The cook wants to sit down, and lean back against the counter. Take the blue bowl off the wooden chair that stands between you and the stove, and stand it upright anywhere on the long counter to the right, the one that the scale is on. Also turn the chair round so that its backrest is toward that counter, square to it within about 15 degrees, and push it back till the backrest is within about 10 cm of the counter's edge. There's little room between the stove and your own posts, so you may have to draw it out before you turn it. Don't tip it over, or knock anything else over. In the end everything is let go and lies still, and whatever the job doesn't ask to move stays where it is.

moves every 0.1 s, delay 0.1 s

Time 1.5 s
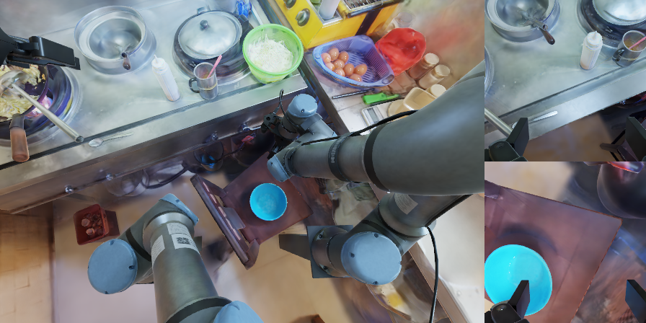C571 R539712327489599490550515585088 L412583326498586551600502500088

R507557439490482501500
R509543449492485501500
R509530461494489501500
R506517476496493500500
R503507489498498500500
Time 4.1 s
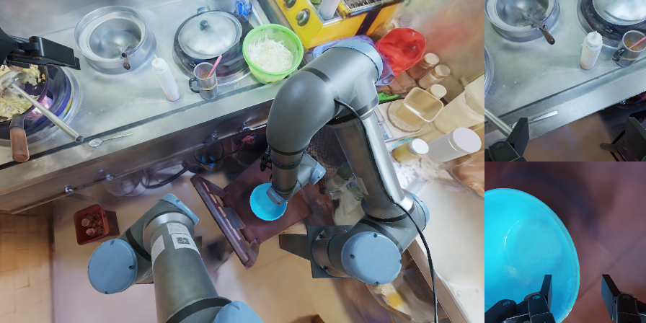C571 R544754306492596473527528592049 L412583326498586551600502500088

R499508499
R499509498
R499508498
R499507498
R499508498
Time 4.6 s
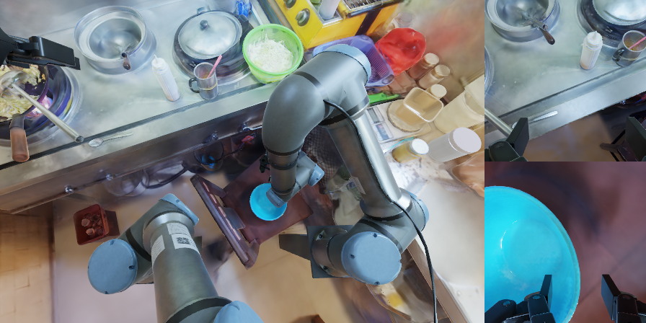C571 R543757305492596473527528592049 L412583326498586551600502500088

R499506498
R498506499
R499505499
R499505499
R499504499
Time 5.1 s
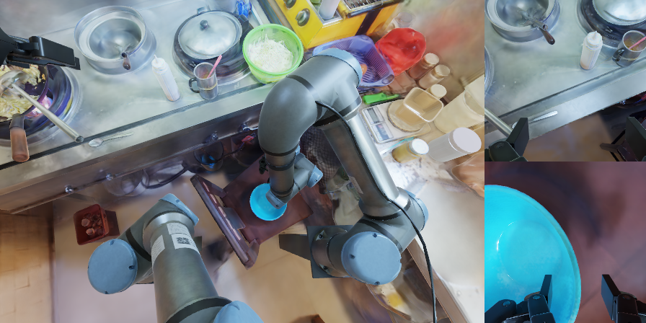C571 R543760304492596473527528592049 L412583326498586551600502500088

R499504499
R499504499
R499503499
R499503499
R499503499
